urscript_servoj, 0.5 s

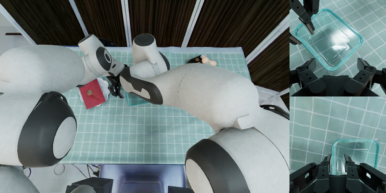R joints 15 32 13 -105 -9 135 60, 576 41 86, -1 0 -100, -95 -30 1, 25. L joints -5 30 2 -113 -36 121 94, 539 124 64, -25 -48 -84, -89 45 1, 85. Camera 199 3 830, 38 3 -92, 11 -99 1
servoj([0.2579, 0.5558, 0.2270, -1.8306, -0.1615, 2.3596, 1.0448]) # right
rq_move(179) # right
servoj([-0.0824, 0.5150, 0.0344, -1.9681, -0.6321, 2.1197, 1.6369]) # left
rq_move(0) # left

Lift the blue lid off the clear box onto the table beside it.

servoj([0.2680, 0.5992, 0.2192, -1.7879, -0.1753, 2.3700, 1.0540]) # right
servoj([-0.0811, 0.5532, 0.0300, -1.9294, -0.6396, 2.1201, 1.6485]) # left
